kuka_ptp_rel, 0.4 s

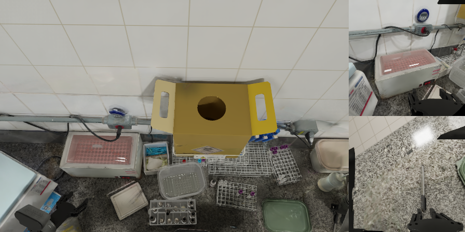R joints 29 56 -113 -29 -105 -80 -13, 237 -663 40, -10 -24 -97, 37 89 -26, 26. L joints 23 -80 18 103 74 107 -144, 228 425 238, 75 -29 -60, -34 -94 3, 62. Camera 71 39 1200, 48 3 -88, 4 -100 -1

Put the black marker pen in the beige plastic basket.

R: PTP_REL {A1 -1.84, A2 0.06, A3 -0.01, A4 -3.04, A5 0.00, A6 0.34, A7 2.37}
R: GRIP(27.1)
